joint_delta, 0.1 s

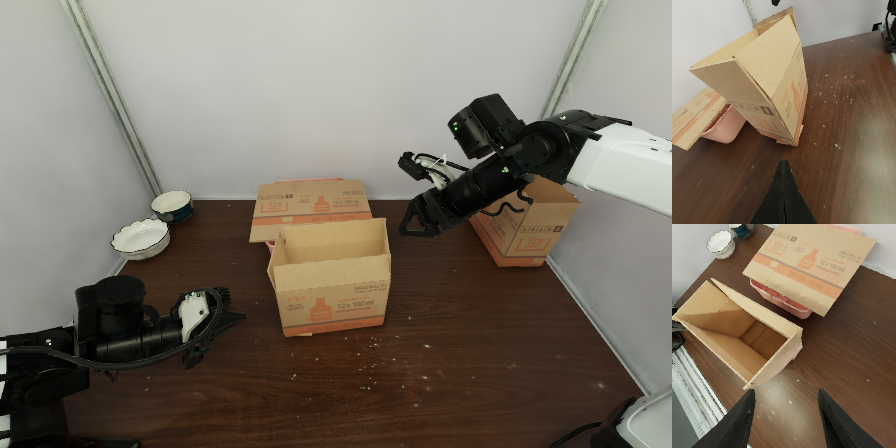R joints 34 89 88 -55 -15 -2, 304 -144 240, 31 51 -80, 68 -71 -19, 61. L joints -48 48 12 14 8 23, 183 162 122, 51 -77 -38, -86 -41 -31, 0. Camera -113 -14 582, 77 2 -64, 2 -100 0

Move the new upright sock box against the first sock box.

R536557597418571615499
